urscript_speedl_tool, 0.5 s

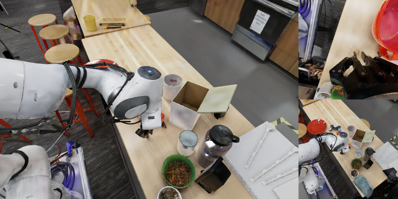R -4 655 384, -2 100 -1, 63 2 77, 24. Camera 697, 0 75 66, 100 0 0

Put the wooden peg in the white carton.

speedl(in_tool([-0.001, 0.001, 0.026, 0.00, 0.00, 0.00]), a=5)
rq_move(187)
